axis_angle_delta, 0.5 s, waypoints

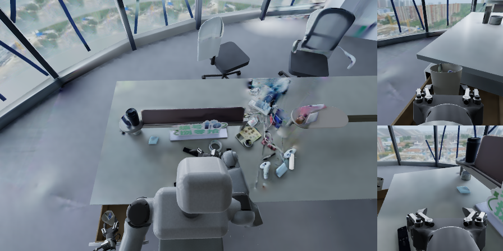R 372 -1 451, 21 84 -50, 97 -25 0, 89. L 4 556 256, 77 34 -53, 40 -92 0, 65. Camera -82 6 1701, 49 -1 -87, -2 -100 0

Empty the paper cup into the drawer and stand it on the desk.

right position: 0.0 0.0 0.0; rotation: -0.79 0.47 -0.39 0.1; gripper: 8.9
left position: 0.3 0.4 -5.1; rotation: -0.42 0.79 0.44 3.4; gripper: 5.9
